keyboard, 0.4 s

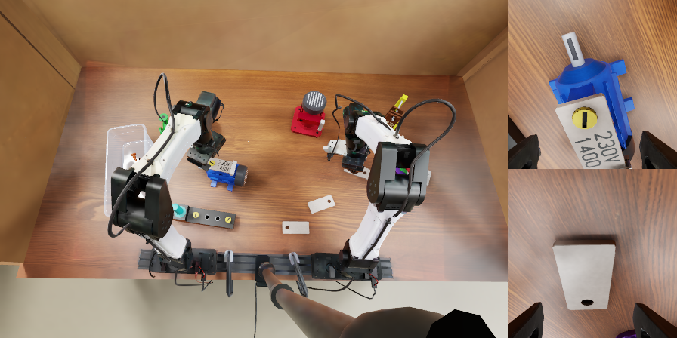R 346 886 360, 31 94 -12, 39 -1 92, 58. L -144 795 344, 1 100 -1, 49 0 87, 62. Camera 930, -1 93 36, 100 1 0

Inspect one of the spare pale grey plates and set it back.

R> x1
